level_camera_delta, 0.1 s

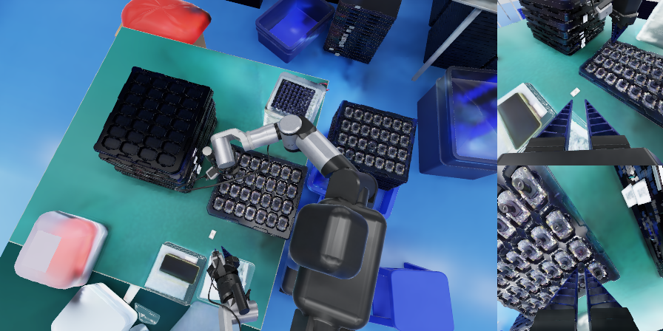R -96 1308 379, 0 100 0, -60 0 80, 14. L -135 1245 16, -31 57 76, 93 1 38, 26. Camera 1381, -1 96 28, 100 1 0

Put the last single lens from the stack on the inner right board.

R497506498500499500498 L500500500
